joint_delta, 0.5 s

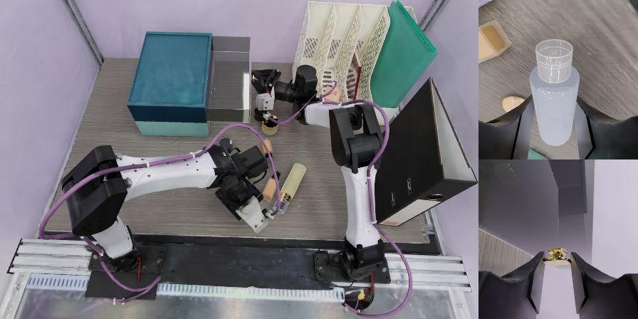R joints 15 137 91 39 -55 -83, 569 -23 126, 33 94 -7, 23 -1 97, 31. L joints -61 98 65 -45 8 77, 177 14 54, -2 -26 -96, -67 72 -18, 40. Camera -128 7 834, 48 1 -88, 4 -100 1

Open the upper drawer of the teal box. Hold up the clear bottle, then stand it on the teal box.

R478489488481469485522 L527410465572509403460
